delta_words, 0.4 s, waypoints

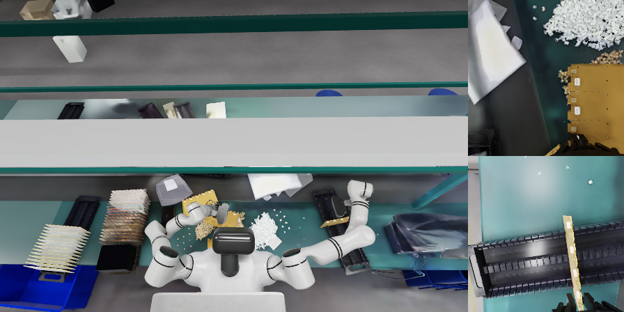R 571 1191 400, 21 98 -4, -6 5 100, 20. L -108 1241 462, 27 90 35, -29 42 -86, 6. Camera 1346, -2 83 55, 100 3 0

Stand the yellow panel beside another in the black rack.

R left 103 up 18 near 26 tipnear 5 cw 16 tipleft 7 open 2 L right 66 up 31 near 21 tipaway 12 cw 23 tipright 5 close 6
